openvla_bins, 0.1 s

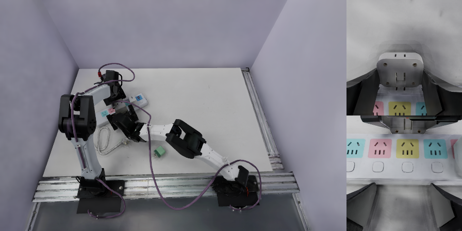R -284 5 962, -49 -51 71, 86 -44 26, 87. L -340 -91 1012, -32 -2 95, 85 -44 28, 65. Camera 857, 2 -51 -86

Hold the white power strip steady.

128 128 128 128 128 128 255 128 128 127 119 132 126 71
